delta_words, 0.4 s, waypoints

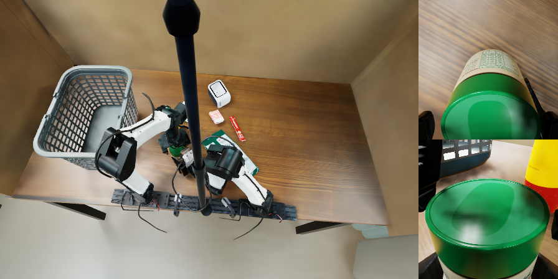R -125 948 419, -68 19 71, 72 0 69, 67. L -137 901 429, -1 100 -2, 92 2 39, 77. Camera 988, 1 88 47, 100 -2 0

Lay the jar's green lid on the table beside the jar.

R left 1 near 1 tipaway 0 close 11 L right 3 up 2 away 1 ccw 14 tipright 1 close 24
